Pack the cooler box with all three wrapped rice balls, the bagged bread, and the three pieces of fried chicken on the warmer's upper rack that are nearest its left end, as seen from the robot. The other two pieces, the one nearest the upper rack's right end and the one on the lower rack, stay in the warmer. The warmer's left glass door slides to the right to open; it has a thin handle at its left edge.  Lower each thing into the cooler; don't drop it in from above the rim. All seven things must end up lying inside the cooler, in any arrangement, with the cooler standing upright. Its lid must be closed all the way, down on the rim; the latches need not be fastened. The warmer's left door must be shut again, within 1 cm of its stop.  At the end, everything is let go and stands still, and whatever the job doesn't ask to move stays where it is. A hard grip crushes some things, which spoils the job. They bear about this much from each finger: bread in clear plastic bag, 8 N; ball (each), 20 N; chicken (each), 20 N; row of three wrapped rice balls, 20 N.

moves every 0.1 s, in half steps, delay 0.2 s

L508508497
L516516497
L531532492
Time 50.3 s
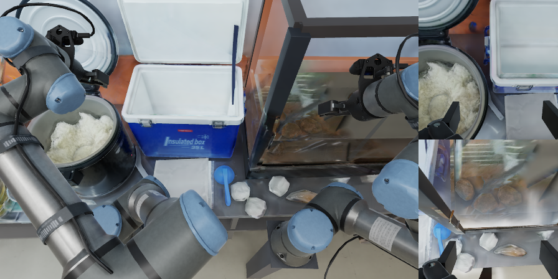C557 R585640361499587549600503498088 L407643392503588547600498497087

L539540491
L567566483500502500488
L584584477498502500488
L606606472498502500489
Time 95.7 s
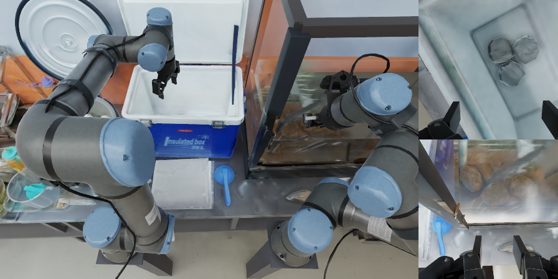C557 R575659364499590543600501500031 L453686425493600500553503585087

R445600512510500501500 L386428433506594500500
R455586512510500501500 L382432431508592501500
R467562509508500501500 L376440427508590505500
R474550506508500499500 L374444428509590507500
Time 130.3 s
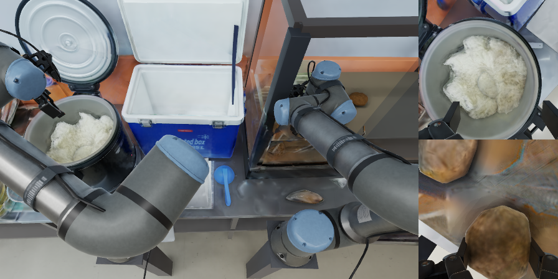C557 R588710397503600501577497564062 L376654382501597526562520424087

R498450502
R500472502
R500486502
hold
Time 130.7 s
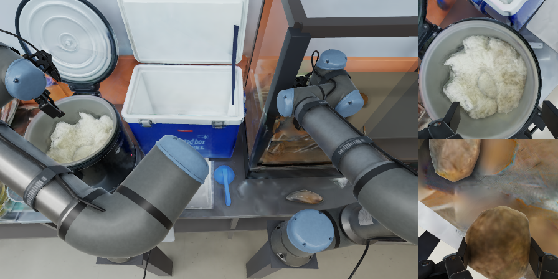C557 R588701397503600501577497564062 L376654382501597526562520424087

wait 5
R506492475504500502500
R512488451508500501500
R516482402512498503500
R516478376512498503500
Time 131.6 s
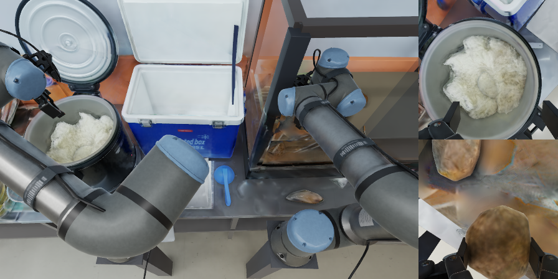C557 R589699395502600502577497564062 L376654382501597526562520424087

R488474350506498504500
R460472345
R415472358494500502500
R396472374492502501500
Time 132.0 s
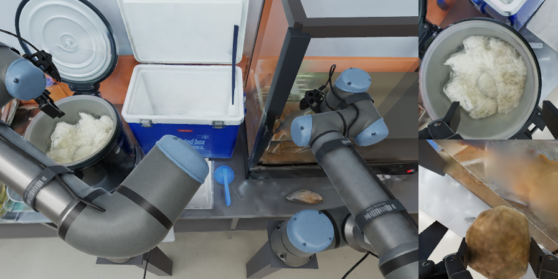C557 R589694373500600508577494564062 L376654382501597526562520424087

R367474414492502501500
R353476439
R340474478
R339474497502502500500
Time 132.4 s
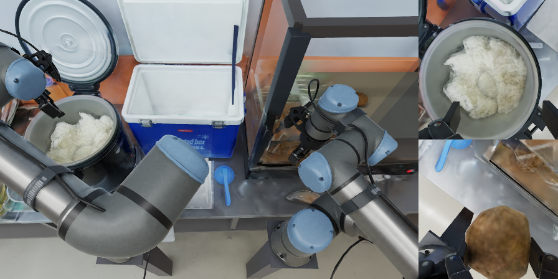C557 R569689352500600505577497563062 L376654382501597526562520424087

R342478526500504498500
R341482541498506498500
R349488566496508494500
R352490578494508494500
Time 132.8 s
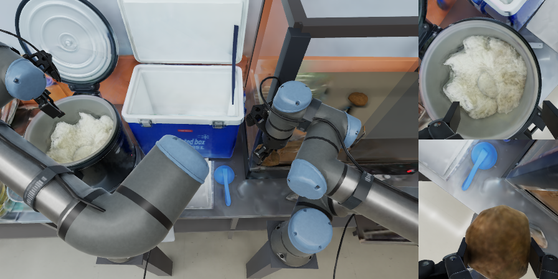C557 R540685353500600505578497562062 L376654382501597526562520424087

R363496599493506492500
R370500606493504492500
R379506616497504490500
R381506616497504488500
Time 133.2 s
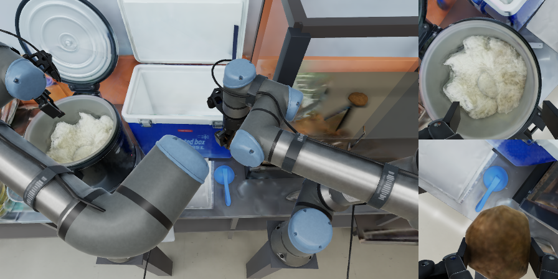C557 R517683365502600502581497559062 L376654382501597526562520424087

R381508618497504488500
R381506616497504486500
R381508616499504486500
R381508616499502486500
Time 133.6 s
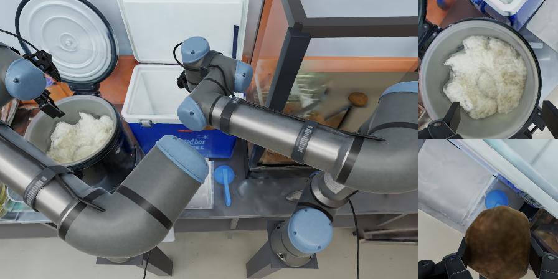C557 R492683388509600499582493557062 L376654382501597526562520424087

R381510616501502488500
R381510616501502486500
R388528613505504488500
R394546613505504490500
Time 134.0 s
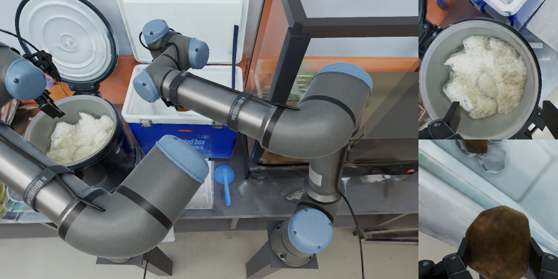C557 R470684409517599499582486556062 L376654382501597526562520424087

R421590598511504493500
R445616587518504495500
R479650564524506496500
R492662553524510496500
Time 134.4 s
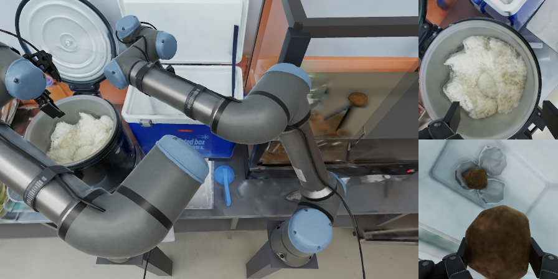C557 R452693429522597504582479553062 L376654382501597526562520424087

R507672540520514494500
R509670539518516495500
R524664528508508499500
R536656519502500506500
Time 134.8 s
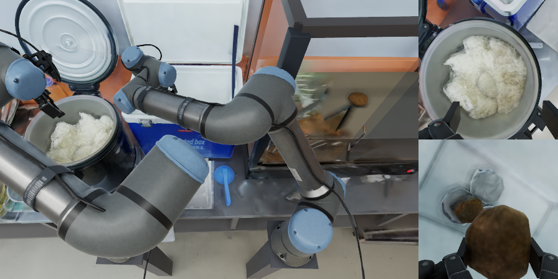C557 R451721439525595516585470544062 L376654382501597526562520424087

R543632507495492510500
R536614501495490512500
R524584498495492508500
R514572499496496504500
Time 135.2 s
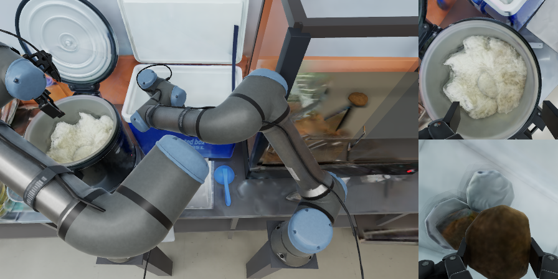C557 R456746442521596518586473543062 L376654382501597526562520424087

R504540498
R504522498
R504506498
R504506498
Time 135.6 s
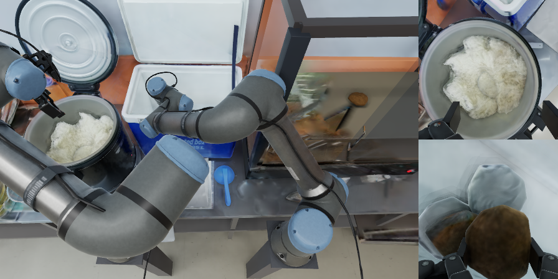C557 R458757442517597517586477546062 L376654382501597526562520424087

R504506498
R502506498
R502504498
hold
hold
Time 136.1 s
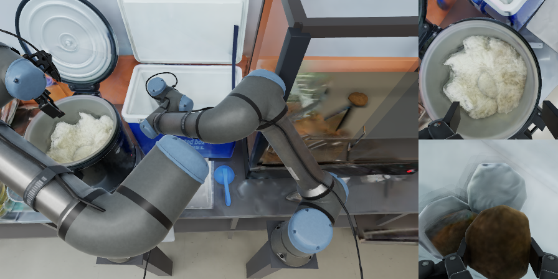C557 R458757442517597516586477546062 L376654382501597526562520424087

hold
hold
R498498500502500500514
R498498500502500500514
R500498500500500500514
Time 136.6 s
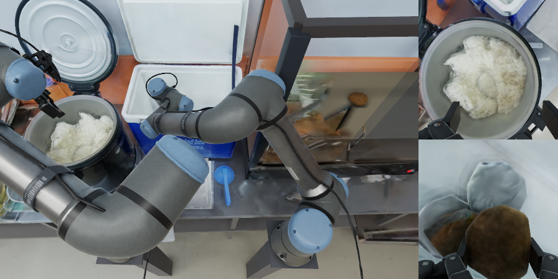C557 R459758442518597516586477546063 L376654382501597526562520424087

R500496500
R498472500500502498500
R492450501
R478408500503504492500
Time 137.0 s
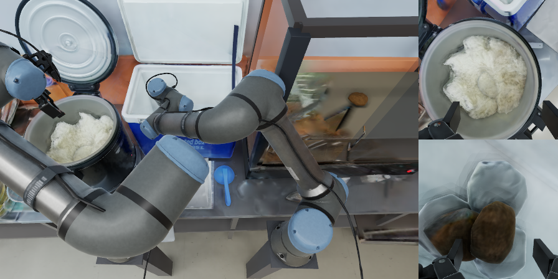C557 R459757442518597516586476546076 L376654382501597526562520424087

R466386497505506486500
R461358487505502488500
R468352478502496496500
R483346467494488506500
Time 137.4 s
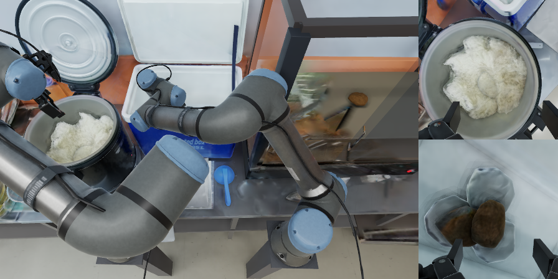C557 R455742441524595517585470543076 L376654382501597526562520424087

R493348460489484511500
R499364466479492510500
R498376476472502506500
R495400490470510502500
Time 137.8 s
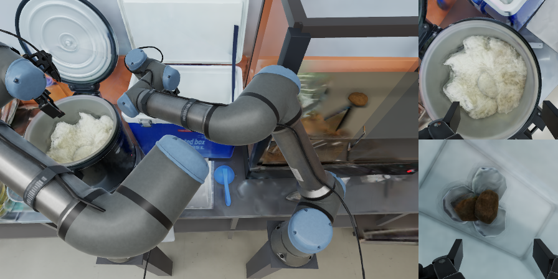C557 R452718436522596516583473549076 L376654382501597526562520424087

R493424492472512498500
R492444495480510498500
R491456493486506497500
R498478494494500498500
